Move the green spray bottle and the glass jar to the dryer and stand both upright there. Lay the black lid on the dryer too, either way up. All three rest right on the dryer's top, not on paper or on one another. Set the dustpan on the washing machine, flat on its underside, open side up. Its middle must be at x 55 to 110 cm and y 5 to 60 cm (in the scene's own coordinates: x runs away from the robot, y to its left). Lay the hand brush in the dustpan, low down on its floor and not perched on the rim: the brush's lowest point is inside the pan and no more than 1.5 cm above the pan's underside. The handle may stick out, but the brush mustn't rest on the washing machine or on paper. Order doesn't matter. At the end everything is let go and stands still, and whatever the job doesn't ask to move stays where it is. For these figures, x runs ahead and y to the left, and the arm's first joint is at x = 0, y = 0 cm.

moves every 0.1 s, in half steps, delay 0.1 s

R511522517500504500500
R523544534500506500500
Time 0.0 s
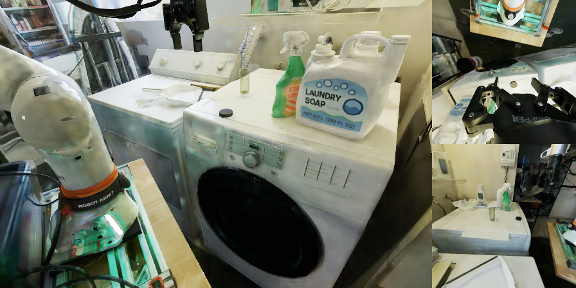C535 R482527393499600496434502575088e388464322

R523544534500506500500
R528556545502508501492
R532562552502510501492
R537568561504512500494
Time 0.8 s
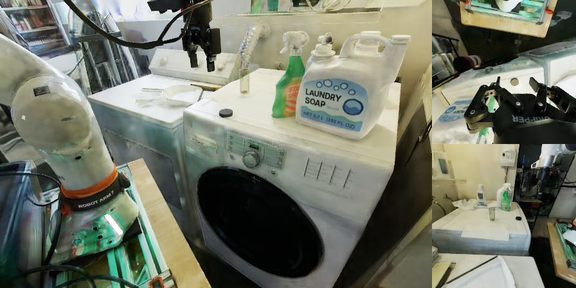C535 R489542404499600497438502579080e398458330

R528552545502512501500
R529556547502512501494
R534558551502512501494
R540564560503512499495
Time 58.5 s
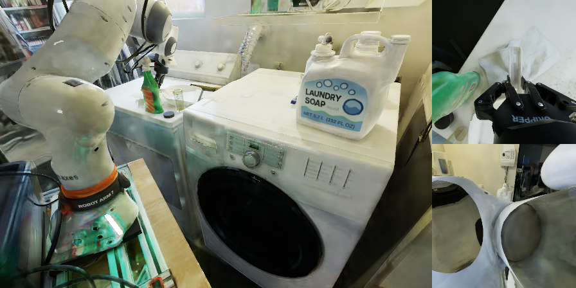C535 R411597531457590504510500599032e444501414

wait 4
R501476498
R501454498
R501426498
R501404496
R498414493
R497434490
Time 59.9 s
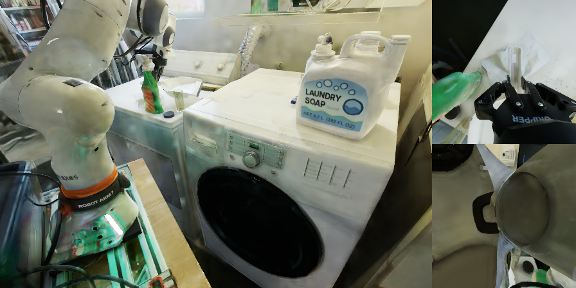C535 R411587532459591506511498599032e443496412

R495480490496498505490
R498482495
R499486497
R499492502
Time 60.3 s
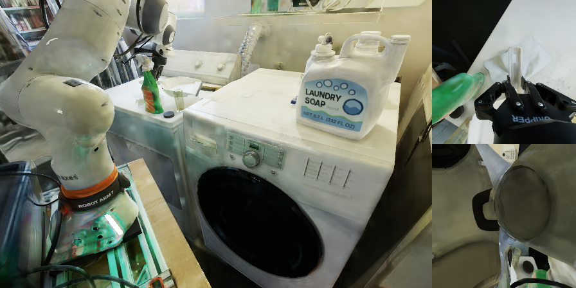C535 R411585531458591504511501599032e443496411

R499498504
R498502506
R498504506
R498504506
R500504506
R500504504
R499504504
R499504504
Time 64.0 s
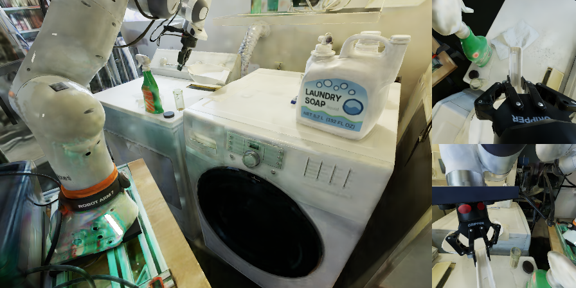C535 R452566520455589507519502598032e455487399

R564500438502510494490
R565500435502512494490
R566500433502512494490
R572502427502514494490
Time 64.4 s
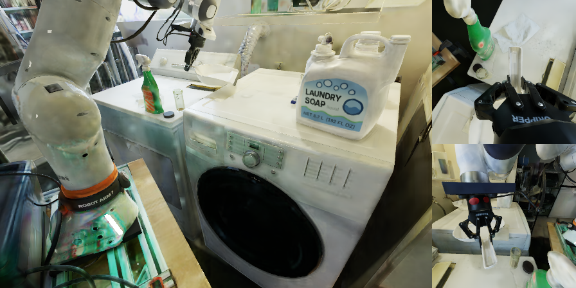C535 R462565513455589509523502597032e458482394

R560502437502512494490
R563502434502512494490
R564502432502512494490
R570502426502514494490
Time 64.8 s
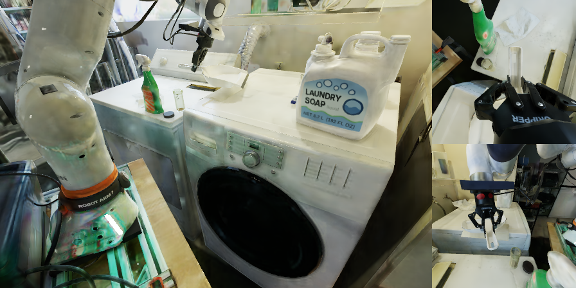C535 R472565506455589511528502596032e459479389

R560502437502512494490
R561504433502512494490
R564506432502512494490
R570508426502514494490
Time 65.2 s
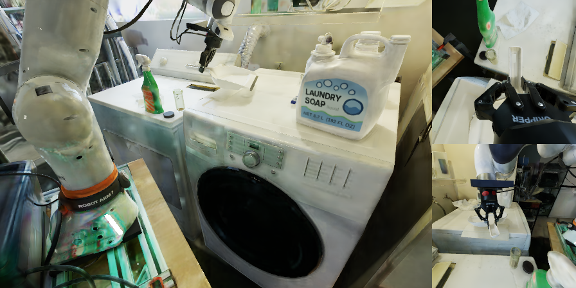C535 R481565498456589513532502595032e460476384

R558506436502512494490
R558512436502512494490
R558518436501512496490
R558522436501512496490
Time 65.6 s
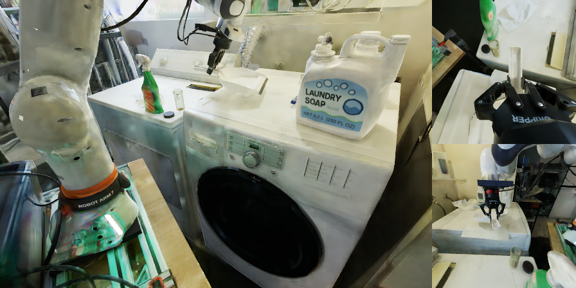C535 R491565491456589515536502593032e461474381

R557524440501512496490
R538518455502510494490
R526522465502508494490
R517526472502506494490
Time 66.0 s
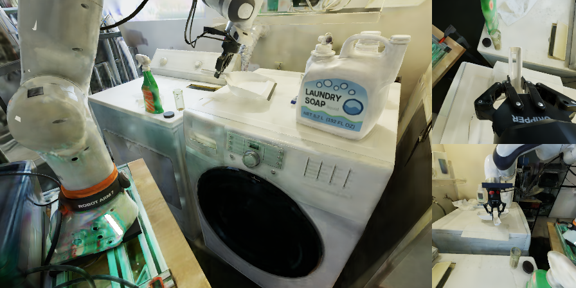C535 R499568484456588517539502592032e462474378

R514528473502506494490
R514528473502506494490
R516526474502506494490
R515524476502506494490
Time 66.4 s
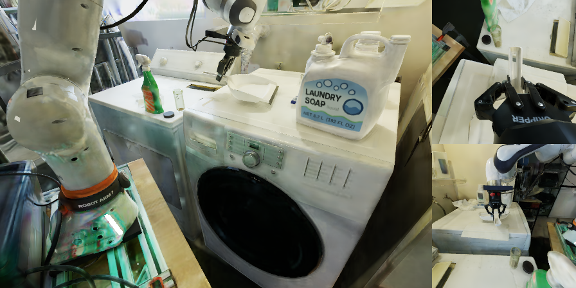C535 R500571482457588517540502592032e463474378

R515524478502506494490
R514524480502506494490
R514522480501506496490
R511518483501506496490
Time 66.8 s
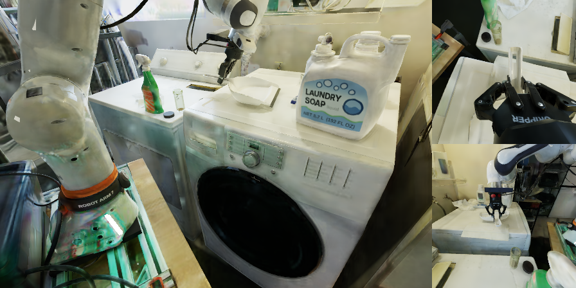C535 R501573481457589518541502591032e463474378

R509514486501506496490
R507512488501504496490
R507512488501504496490
R507512488501504496490
R507512488501504496490
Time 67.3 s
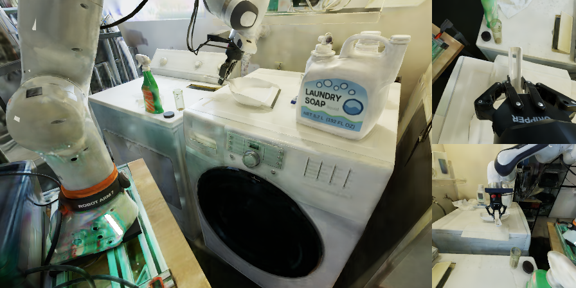C535 R502574481457589518541502591032e463474378

R505510487501504496522
R500506487501504498522
R497500490501502498522
R498496495501500498515
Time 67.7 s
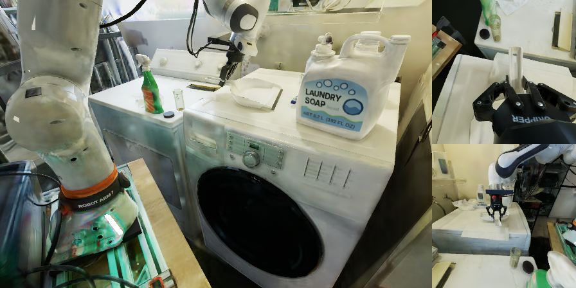C535 R503576480459589519543501590043e463473377

R498494499501500498505
R497496501
hold
hold
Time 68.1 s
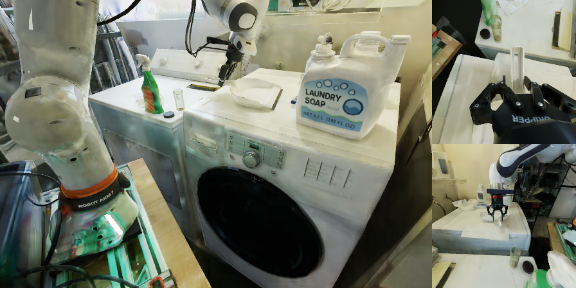C535 R503575479459589519543500590054e462472376

hold
hold
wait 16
R509470499498496499500
R514442497499492497500
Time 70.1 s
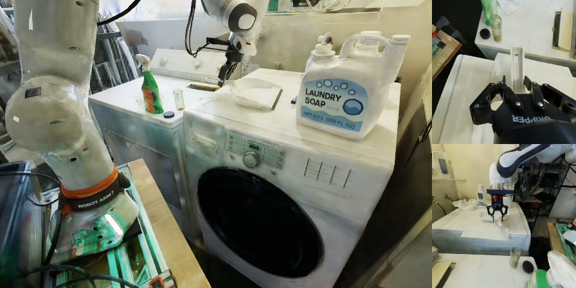C535 R503575479460589520543500590054e462472376

R540426483496478494500
R562422465491466490500
R585442450487458484500
R596466448485454484500
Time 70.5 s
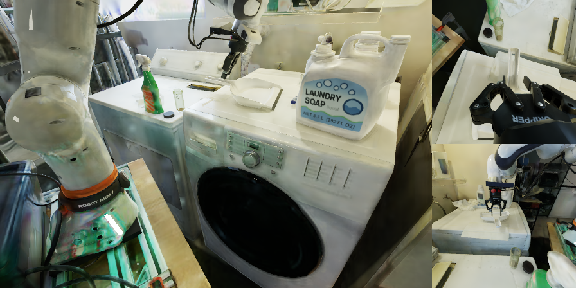C535 R508566478461591516534498594054e462473376

R572490463487466489500
R572506467487464489500
R575512464487460489500
R561508469489468489500
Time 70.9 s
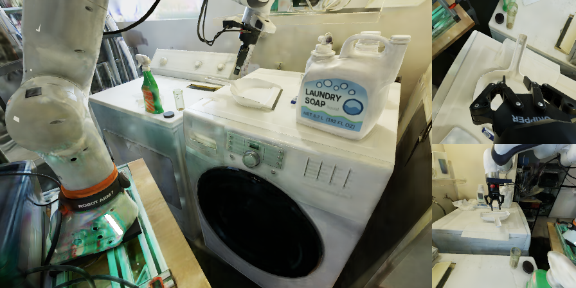C535 R519563473466594506516499599054e466477378

R569506468489466489495
R578504463488462487495
R566502465490468488500
R573502463490466488500
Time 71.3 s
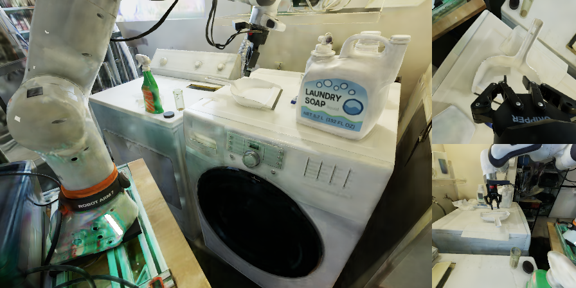C535 R530565469473596497496502600048e470482381

R579502459488464485500
R567500463490470488500
R574500461490468486500
R579500459490464486500
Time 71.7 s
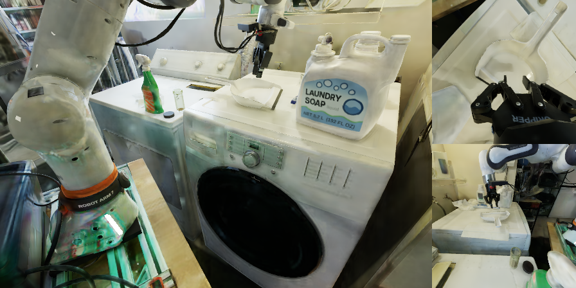C535 R539566466479598493482504598048e473485383

R570498462490468488500
R577500460492466486500
R582500458493464485500
R574498461492470486500
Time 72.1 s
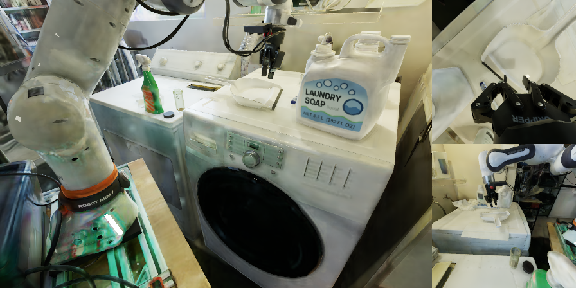C535 R549567461487598488466507594048e475488384

R582500462496468483500
R591502461498464482500
R583502465497468484500
R585504461499468485500
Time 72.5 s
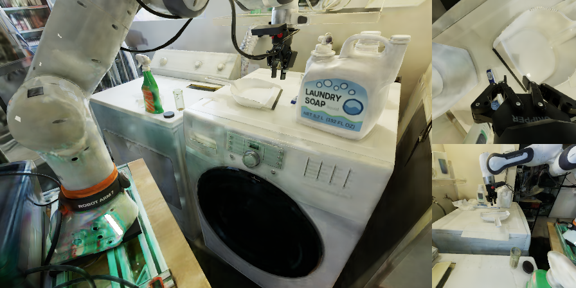C535 R559567457496599486451510587048e476490383

R580506464499470485500
R576506467499472485500
R561506469499478487500
R548510473498482489495
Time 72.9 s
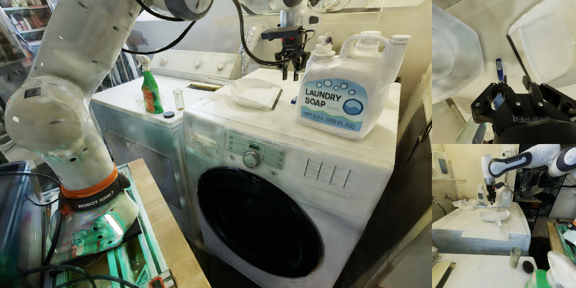C535 R570569453504599488440512579048e478491382

R539512476495484490495
R532514476495486492500
R528514476496488492500
R525512477496490492500
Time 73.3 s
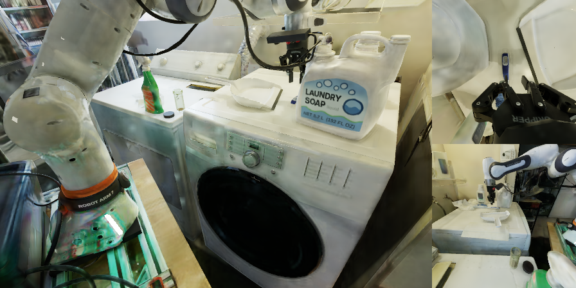C535 R575571452508599488435514575043e479492381

R524510477496492494500
R522508476496492494500
R522508476496492492500
R518506479496494492500
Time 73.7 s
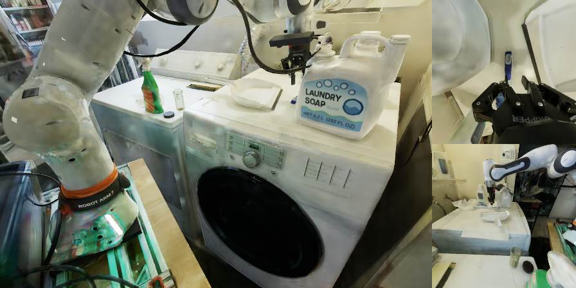C535 R578573451509599489432514572043e480493381

R514502480496496494500
R510500480495498496500
R509498482495498496500
R509496482495498496500
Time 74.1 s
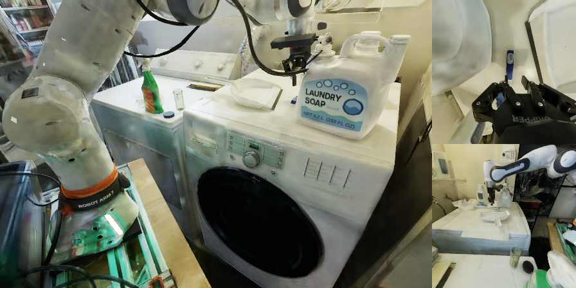C535 R578574451510599489432515572043e480493380

R509496482495498496500
R506498485
R502498488
R500498494
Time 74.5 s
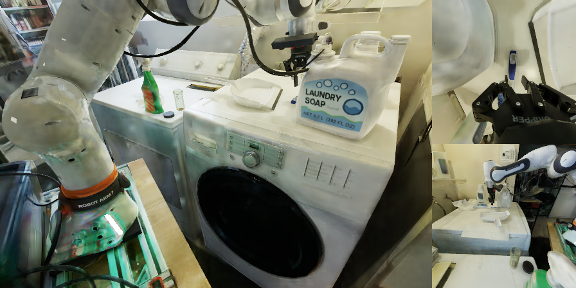C535 R580574449511599488431517571043e481493380

R497496497
R496494499
R496494499
R496494499
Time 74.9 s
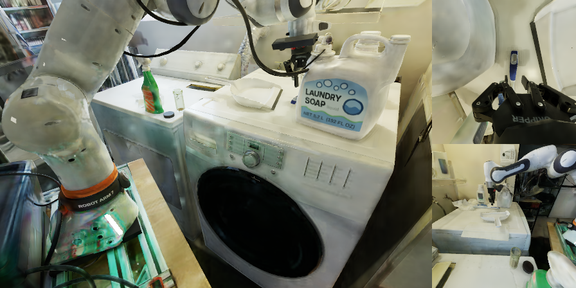C535 R580574449512598487431517571043e481493380

R496496499
hold
hold
hold
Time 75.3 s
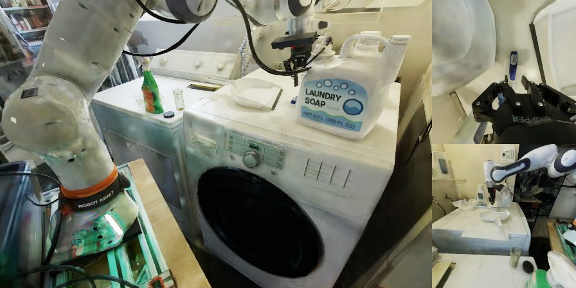C535 R579573449512598487431518570043e480492380

hold
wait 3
R504526500
R508550496
R508560495
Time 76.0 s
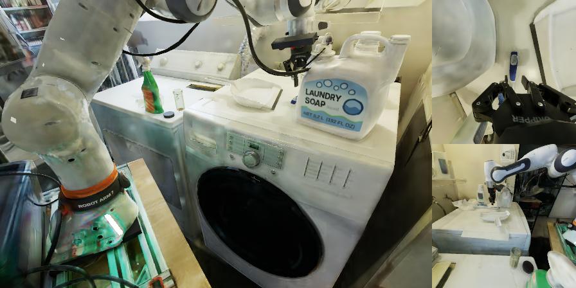C535 R579574448512598487431518570043e480492380

R510562495500498500500
R511550498
R513540499
R513528499
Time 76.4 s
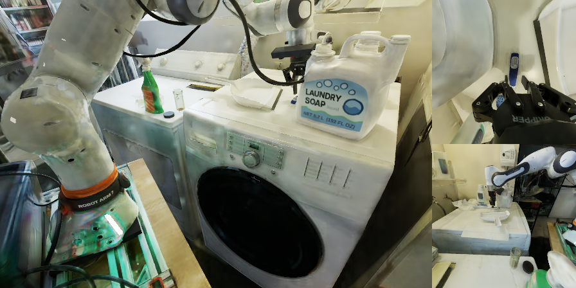C535 R579581448512599488430517570043e481493379

R513526499
R514526497
R514526497
R514524497
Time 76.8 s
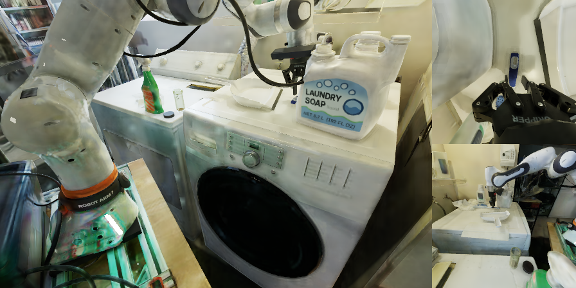C535 R579582448512599488430517570043e481493379

R514524497
R514524497500500500460
R514522497500500500460
R514522497500500500460
R514520497500500500470
